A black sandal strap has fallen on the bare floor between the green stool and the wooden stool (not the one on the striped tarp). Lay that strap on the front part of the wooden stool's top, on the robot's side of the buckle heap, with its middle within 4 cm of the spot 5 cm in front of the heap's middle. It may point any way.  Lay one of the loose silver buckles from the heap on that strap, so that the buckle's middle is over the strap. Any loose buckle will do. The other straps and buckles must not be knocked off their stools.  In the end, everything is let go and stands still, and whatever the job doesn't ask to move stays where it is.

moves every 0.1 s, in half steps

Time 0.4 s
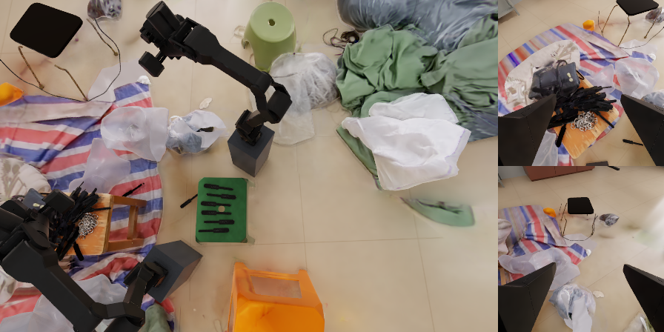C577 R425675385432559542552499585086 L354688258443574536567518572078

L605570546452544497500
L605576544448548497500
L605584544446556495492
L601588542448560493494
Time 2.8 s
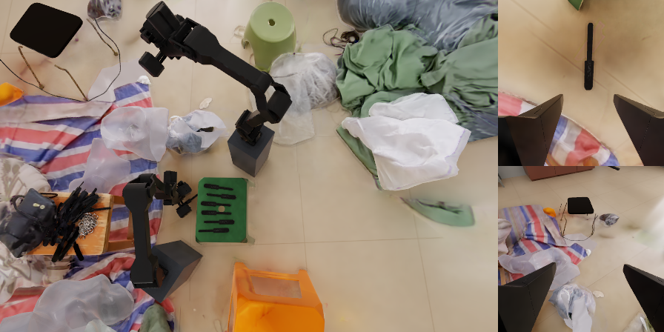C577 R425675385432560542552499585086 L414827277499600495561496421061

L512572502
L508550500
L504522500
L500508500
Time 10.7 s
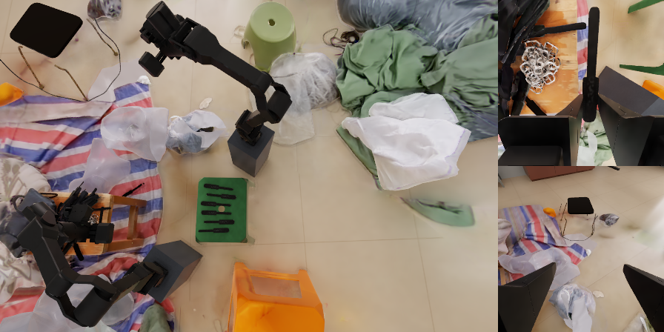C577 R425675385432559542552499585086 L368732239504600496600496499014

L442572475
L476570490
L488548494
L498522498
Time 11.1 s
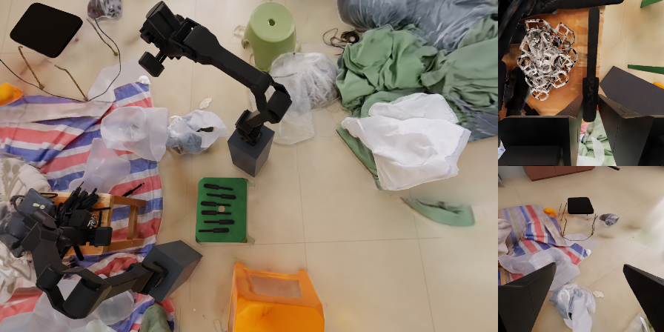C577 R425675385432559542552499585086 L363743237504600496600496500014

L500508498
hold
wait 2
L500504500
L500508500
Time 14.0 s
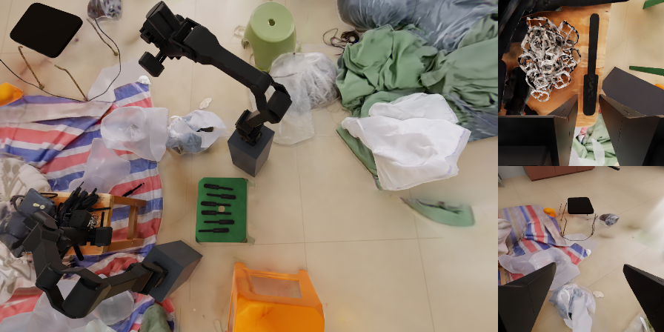C577 R425675385432559542552499585086 L362743237504600496600497505018

L444466485500448500474
L434486485500432502489
L436504487502424502500
L456514495500430500500
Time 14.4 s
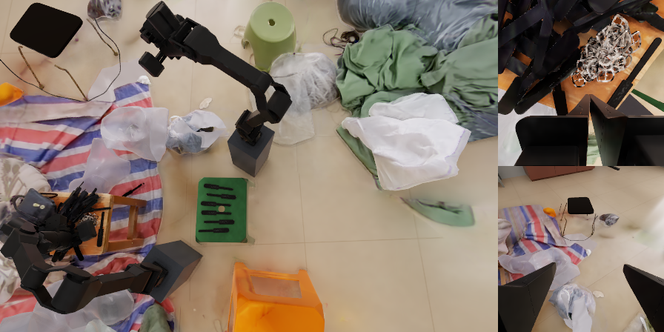C577 R425675385432559542552499585086 L352741234504600497590498543000

L470512502500440500500
L488508506500468500500
L496502502500490502500
hold
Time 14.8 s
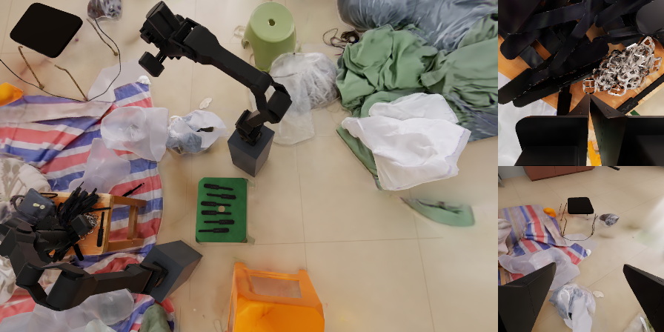C577 R425675385432559542552499585086 L348743234504600497575499566000

hold
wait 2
L498502502
L498506504
L496508506
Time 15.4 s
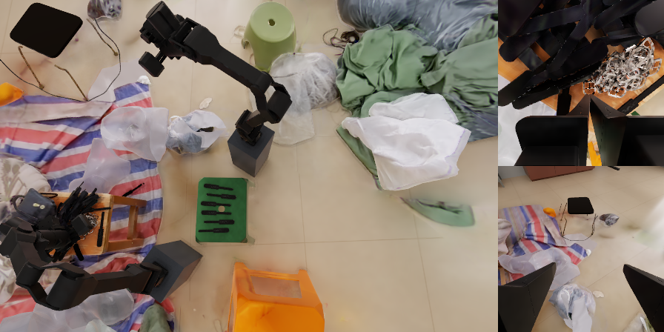C577 R425675385432559542552499585086 L348744235503600497576499565000

L496506502
L498506502
L498506502
L498510502
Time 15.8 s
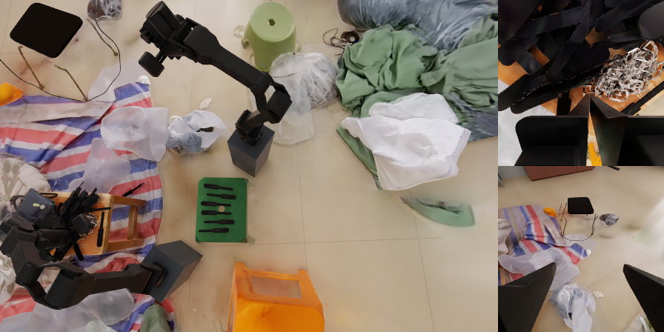C577 R425675385432559542552499585086 L348745235503600497576499565000

L500506500
L500506500
L500508500
L500506502
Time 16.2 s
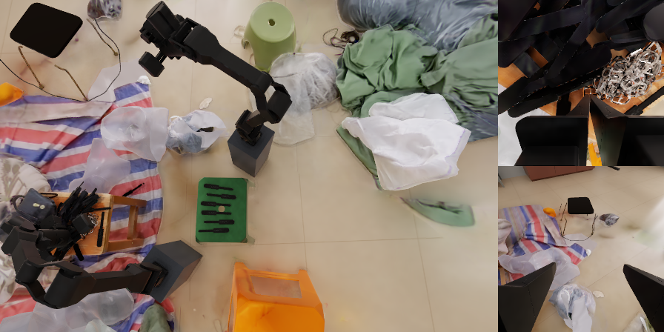C577 R425675385432559542552499585086 L348746236503600497576499565000

L502508502
L500510500
L500506500
L500500500
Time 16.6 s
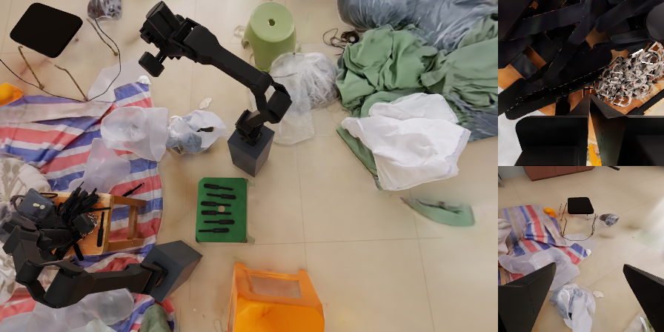C577 R425675385432559542552499585086 L348747236503600497576500565000

hold
hold
hold
L502502498
L506504494
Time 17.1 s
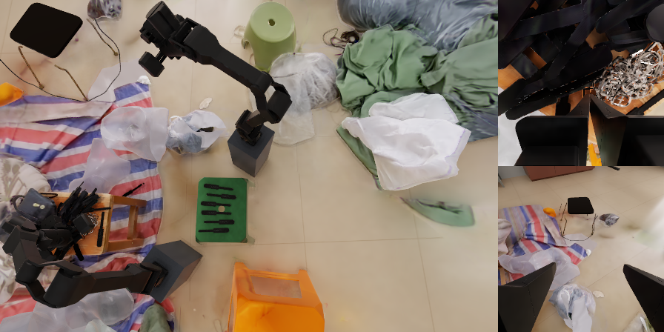C577 R425675385432559542552499585086 L348747236503600497576500565000

L512506490
L516504488
L514504488
L514504490
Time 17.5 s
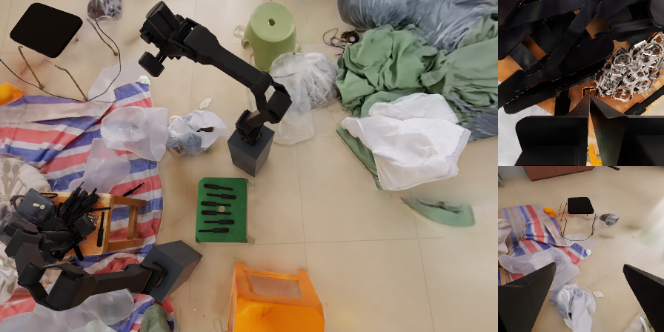C577 R425675385432559542552499585086 L349747234502600498576500565000

L512504492
L512504492
L512504492
L510502490
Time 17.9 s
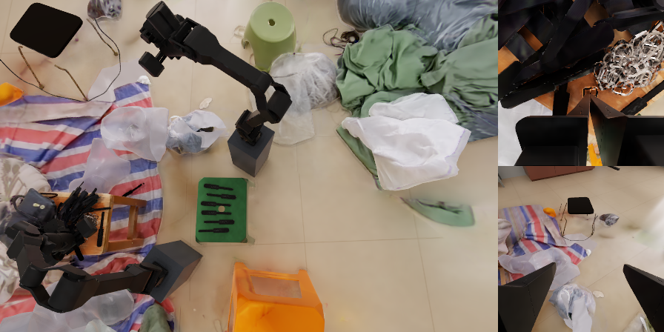C577 R425675385432559542552499585086 L350747233502600498576500565000

L512504492
L508498496
L504494498
L500490502500500500528
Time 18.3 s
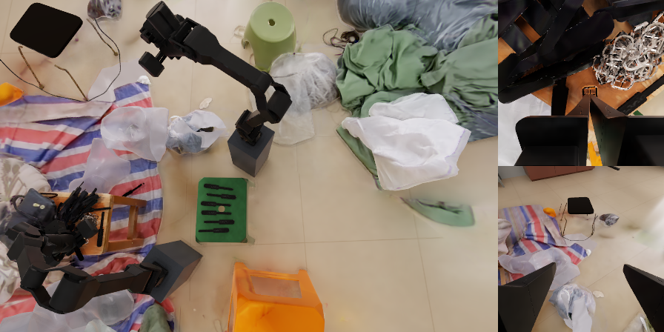C577 R425675385432559542552499585086 L352747232503600497576499565000

L500488508500500502528
L500492506500500502522
L500496502
hold
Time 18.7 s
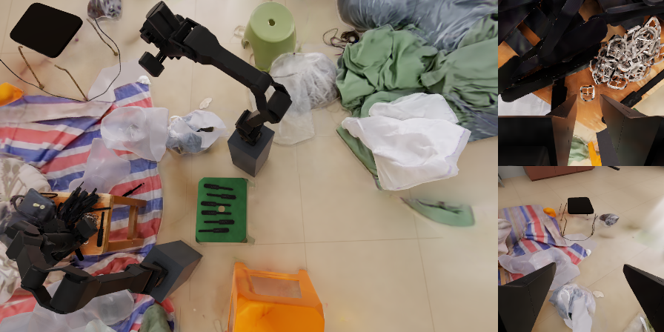C577 R425675385432559542552499585086 L352745233503600497576500565027

hold
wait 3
L498502500500496500500
L498506502502492500500
L498508502500490500500
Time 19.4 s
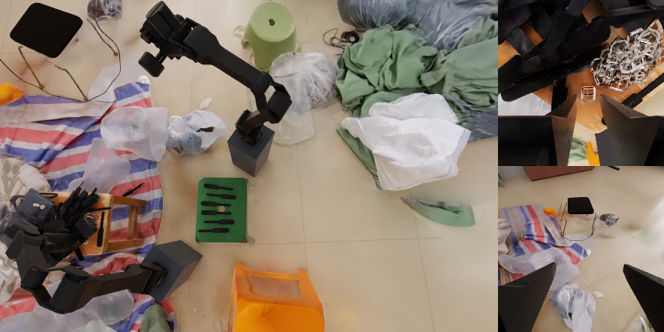C577 R425675385432559542552499585086 L351745233502600497574500568027

L502508500500494500500
L502508500
L502510500
L500506500
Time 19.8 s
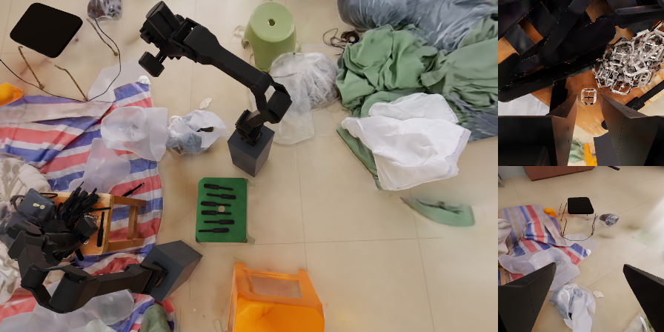C577 R425675385432559542552499585086 L351747233502600497572500569027

L502508500
L502510500
L502508500
L500500500
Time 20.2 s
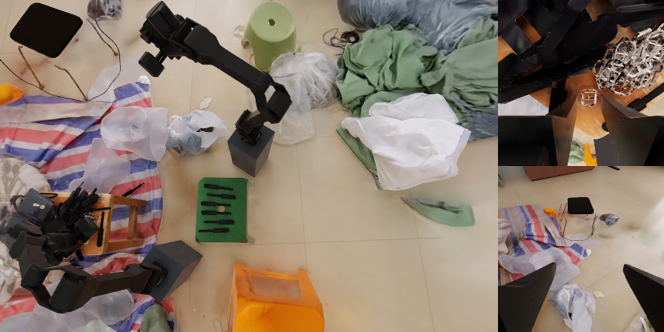C577 R425675385432559542552499585086 L351747233502600497572500569027

L500500500
hold
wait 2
L502502500
L500500500500500500473
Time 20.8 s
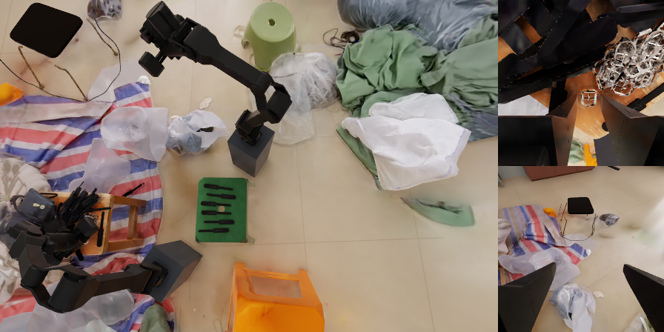C577 R425675385432559542552499585086 L351747233502600497572500569021

L500500500500500500473
L502502500500500500485
L502500498500500500487
L500500500500500500487
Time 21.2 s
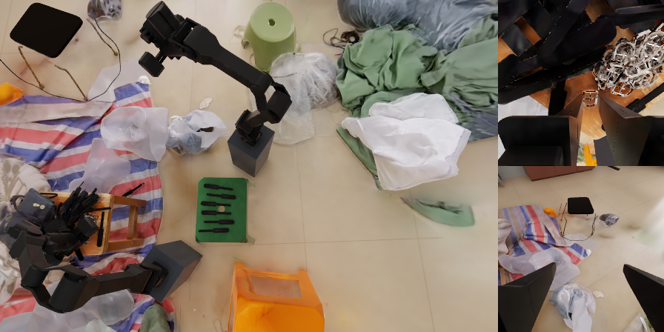C577 R425675385432559542552499585086 L351747233502600498572500569014

L500500500500500500487
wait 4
L504484500
L508470502
L532468509
L556474517
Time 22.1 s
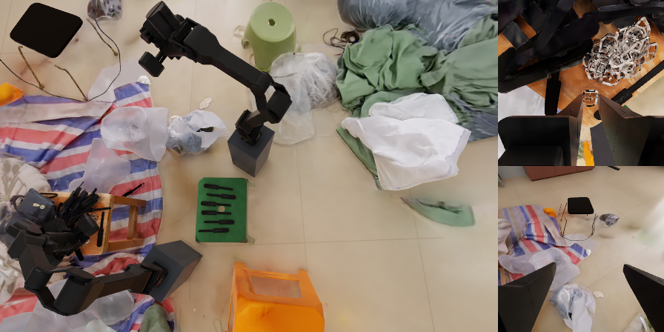C577 R425675385432559542552499585086 L356743234502600497573500569014

L556496515
L546510511
L526518506
L510516504
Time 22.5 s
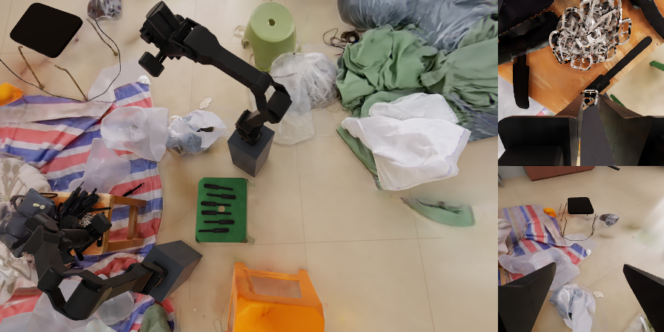C577 R425675385432559542552499585086 L364745236502600497573500569014

L500512502
L498510502
L500504500
hold
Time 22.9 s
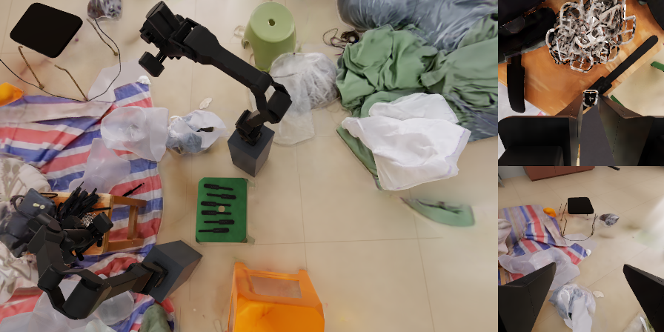C577 R425675385432559542552499585086 L364746236502600497573500569014

hold
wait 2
L496498502500500502518
L498498500500500500518
L498496500500500500517
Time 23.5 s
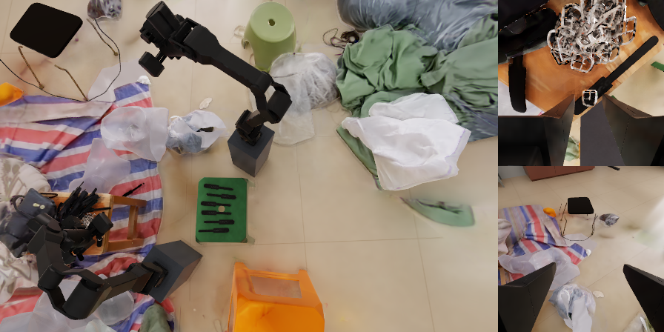C577 R425675385432559542552499585086 L364746236502600497573501569032

L500496502
L502474500500500500540
L502450500500500500540
L510420498500500500532
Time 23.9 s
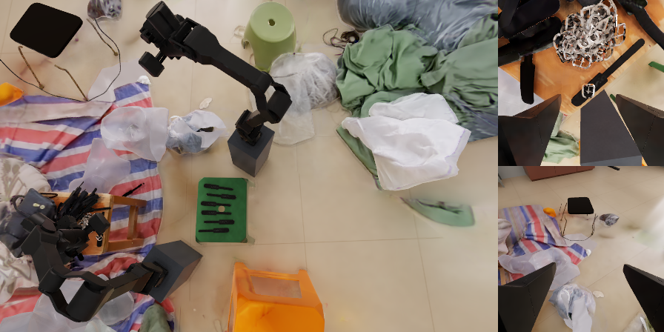C577 R425675385432559542552499585086 L364739236502600497573501569071

L516402496500500500511
L518420496
L516446496
L508476500
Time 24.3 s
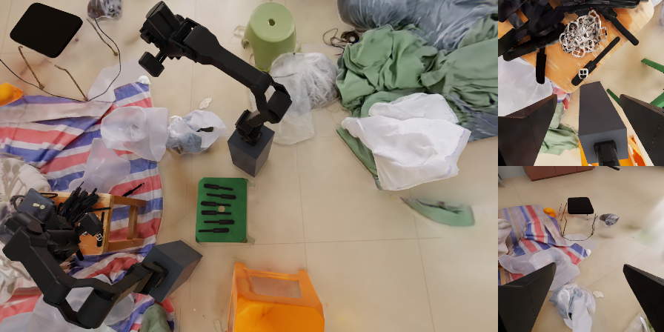C577 R425675385432559542552499585086 L367726235502600497573501569076

L504492500
hold
hold
hold
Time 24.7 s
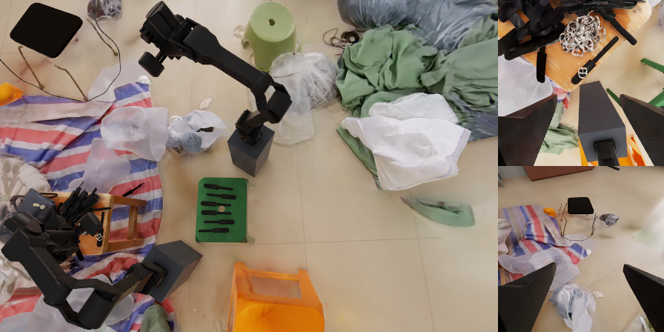C577 R425675385432559542552499585086 L367725235502600497573501569076

hold
hold
hold
hold
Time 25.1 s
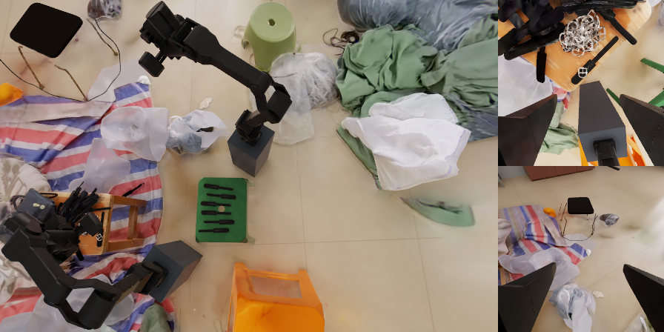C577 R425675385432559542552499585086 L367725235502600497573501569076

hold
hold
hold
hold
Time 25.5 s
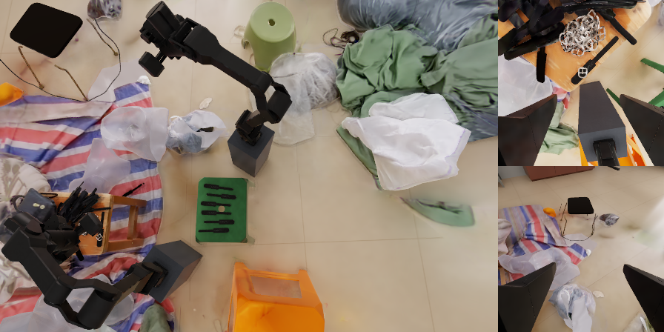C577 R425675385432559542552499585086 L367725235502600497573501569076

done
